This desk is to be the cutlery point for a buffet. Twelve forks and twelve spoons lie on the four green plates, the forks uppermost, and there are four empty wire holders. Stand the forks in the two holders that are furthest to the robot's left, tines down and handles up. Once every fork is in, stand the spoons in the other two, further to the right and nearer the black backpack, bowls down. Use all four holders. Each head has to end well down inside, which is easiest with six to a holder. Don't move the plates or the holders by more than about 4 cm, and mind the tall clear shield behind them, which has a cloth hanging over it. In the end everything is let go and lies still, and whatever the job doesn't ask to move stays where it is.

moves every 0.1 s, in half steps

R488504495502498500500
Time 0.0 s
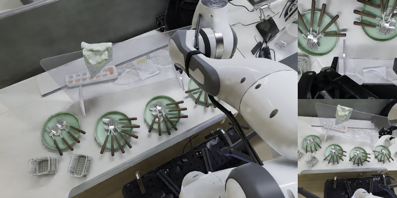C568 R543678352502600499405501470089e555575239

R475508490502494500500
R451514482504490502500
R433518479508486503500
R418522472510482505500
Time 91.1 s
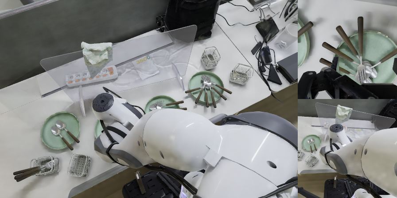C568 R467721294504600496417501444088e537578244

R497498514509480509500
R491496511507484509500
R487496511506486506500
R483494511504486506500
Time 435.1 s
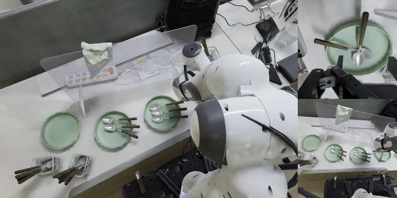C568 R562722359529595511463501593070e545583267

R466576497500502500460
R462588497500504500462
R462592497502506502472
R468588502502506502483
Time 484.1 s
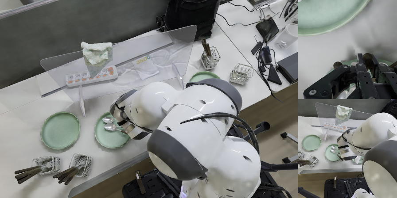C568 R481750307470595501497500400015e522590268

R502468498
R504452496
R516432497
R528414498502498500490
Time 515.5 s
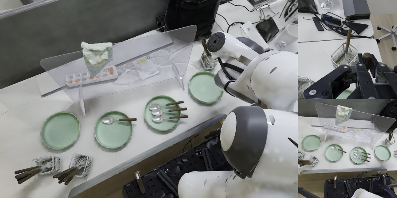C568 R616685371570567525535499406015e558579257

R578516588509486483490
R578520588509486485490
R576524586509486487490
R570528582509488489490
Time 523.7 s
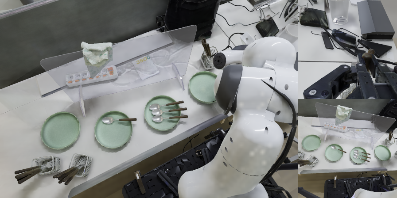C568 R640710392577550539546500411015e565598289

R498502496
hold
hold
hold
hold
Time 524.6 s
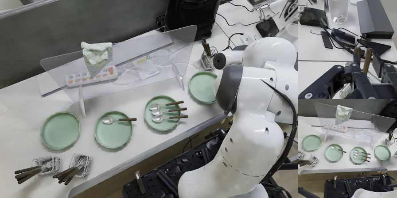C568 R639710391577550539546500411030e565597288

hold
hold
hold
hold
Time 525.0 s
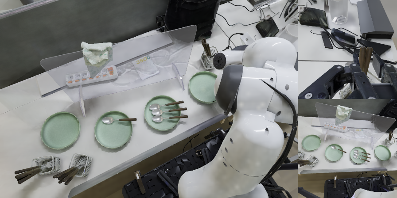C568 R639710391577550539546500411030e565597288

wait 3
R492490497
R486478495
R471458486
R459442479500500502500
R442438466496500506500
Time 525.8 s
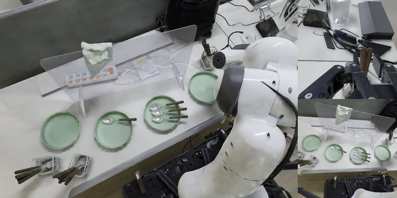C568 R636706390576550540546501411030e563594285

R431442455493502508500
R422458446493504510500
R416474440491504511500
R414488437491506513506
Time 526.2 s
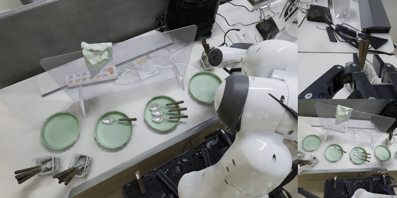C568 R625700385573556539546502411031e560587276

R415496435489506513506
R416500438489506515508
R418502438489506515500
R418504440489506515506
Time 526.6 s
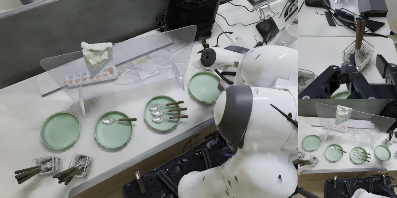C568 R612701377569564535545502410041e558583269

R420504440489506515500
R418504442489506515506
R418502444489506517500
R418502444487506517506
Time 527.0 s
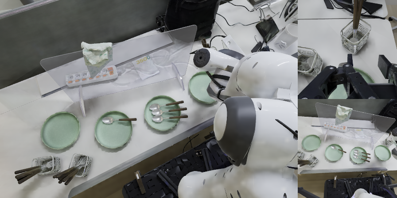C568 R600703370563571531542502409048e556580262

R420502446487506519500
R420500446487506519506
R420500446489506519500
R418500448489508519508
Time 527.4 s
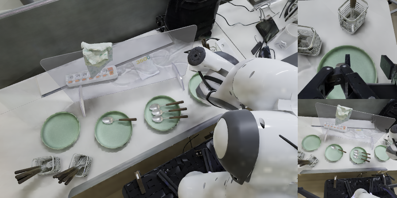C568 R587704363556579525540501408055e554578256

R416502447488508521500
R416502449488508523506
R416502449488506523500
R415502451488506523506
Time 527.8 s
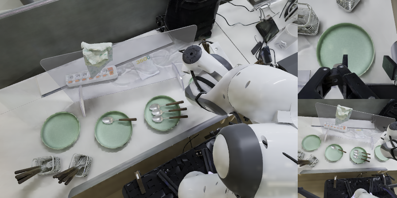C568 R574706356546586520536502407061e553577251

R415500451488506523500
R413502453488508523508
R413502455488508525500
R411502457488508525506
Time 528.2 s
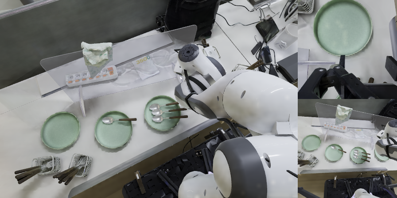C568 R561707349536592514532501405070e552576247

R411504457488508525500
R411504459488508525506
R411504459490506527500
R411504461490506527507
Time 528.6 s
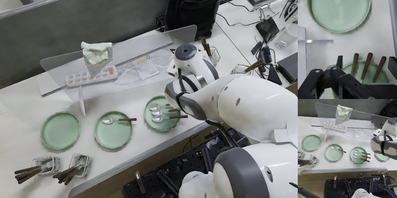C568 R548709343524597508528501404077e552576245

R409504461490508527500
R407506463492508525506
R406506465492508525500
R404508467492508525507
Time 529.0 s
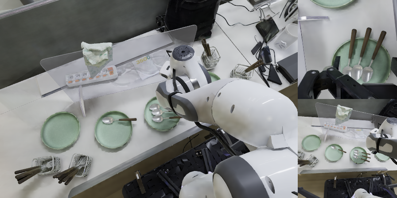C568 R537710338513599504524500403083e551576243

R404508469494508526500
R404508471494508524505
R404508475496508524500
R401510477498508524500
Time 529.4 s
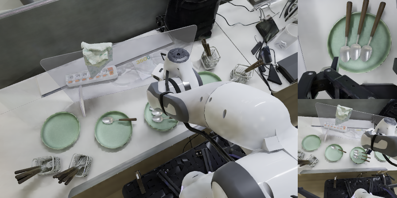C568 R522712332501600499518499402089e550576243

R401510479498510524500
R403512481498510522500
R403514483498510522500
R401518484498510520500
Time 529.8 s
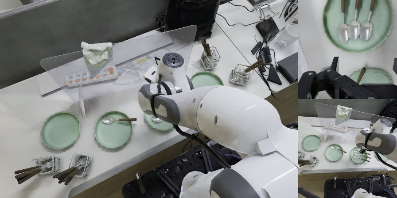C568 R510713328491600498514499401089e549576242

R401520484500510520500
R399524486501510518500
R399526488499510518500
R399526488499510516500
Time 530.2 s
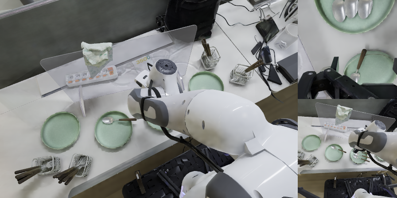C568 R495715323481598498508500400089e547576244

R400526490499510516500
R426522500499508512500
R429520505499508510500
R435518509501506510500
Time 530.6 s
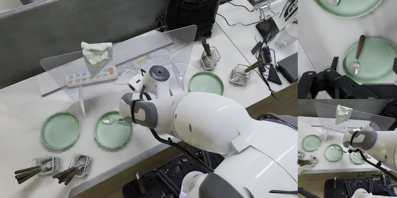C568 R485717320476597499503500400089e544577245

R433516509501506510500
R439516509501504508500
R445516510500504506500
R449514512500504506500
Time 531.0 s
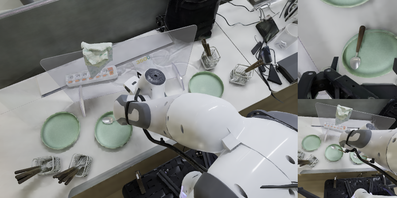C568 R479718319473596500501500400089e541577247

R453514512500504506500
R455514513500504506500
R459512513
R459512513
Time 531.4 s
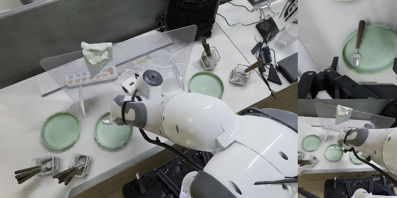C568 R476718319471596500500499400089e540578248

R459512513502502504500
R461512511
R467512512
R471510512
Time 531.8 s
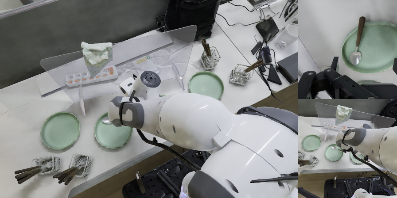C568 R474719318471596500499500400089e539578248

R475510514
R477508514
R477508514
R479508512
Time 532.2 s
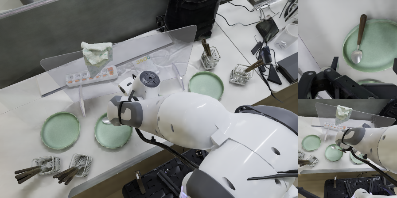C568 R473719319470595501498500400089e538578249

R485508509
R492506505
R498502502
hold
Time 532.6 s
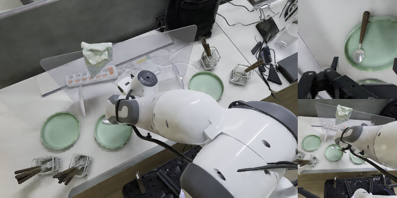C568 R471720320470595500498500400089e536579251

R502496498
R502496498
R502496498
R502496498
R502496498
R502496498
R502496498
R502496498
R502496498
R502496498
R504496498
R504498496
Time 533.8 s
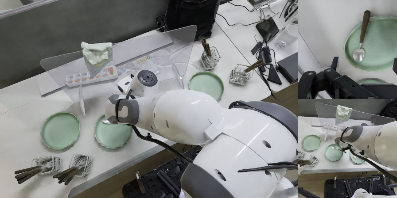C568 R471720320469595501499500400089e537579251

R504500496
R504500496
R504502496
R504500496
hold
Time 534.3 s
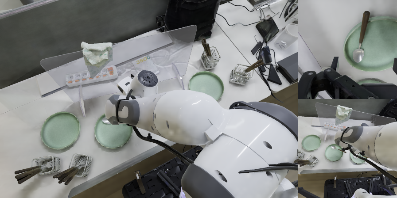C568 R471720320470595501499500400089e537579251

hold
hold
hold
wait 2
R506520496498502500460
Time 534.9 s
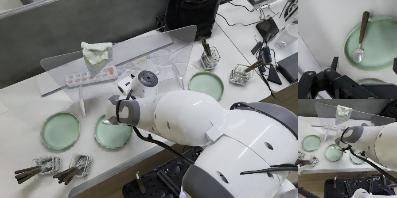C568 R471720320469595501498500400087e537579251

R515538493498502500460
R523560490500502500460
R529580492502502500462
R529594494502502498472
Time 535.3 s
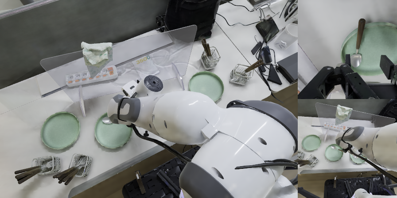C568 R475725317468595501497499400049e535580253

R526602496500502496482
R520600500500502496493
R514592505
R503580510
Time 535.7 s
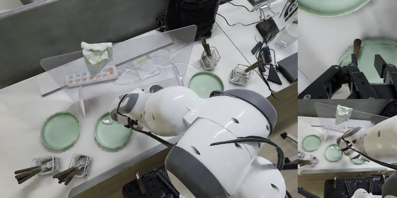C568 R480737314469595501496499400036e530583260

R495558516
R489552519
R487546519
R487544517
